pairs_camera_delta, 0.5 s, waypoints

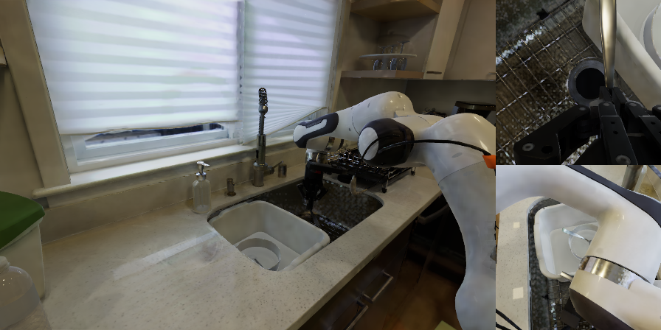R 251 169 977, -15 99 -5, -98 -15 -9, 8. Camera 473, 2 -94 -34

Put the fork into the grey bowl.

position x=-137 y=+17 z=-41 rotation rx=+18.1 ry=-9.5 rz=+5.2 grip=-7
